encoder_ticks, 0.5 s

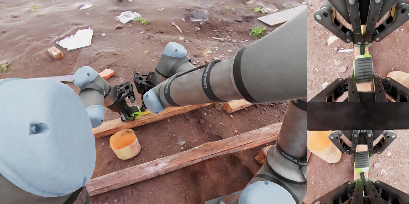R joints -65 -107 -121 -32 114 -66, 487 -70 102, -3 43 -90, 100 5 0, 0. L joints -95 -107 -120 -38 66 81, 484 -15 76, 4 -41 -91, -100 -5 -2, 36. Camera -16 9 768, 62 -16 -77, -26 -97 -1
1312,832,669,1687,3341,1299,0,962,834,678,1615,2802,2968,36

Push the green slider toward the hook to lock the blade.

1222,827,657,1690,3430,1212,0,962,834,678,1615,2802,2968,0
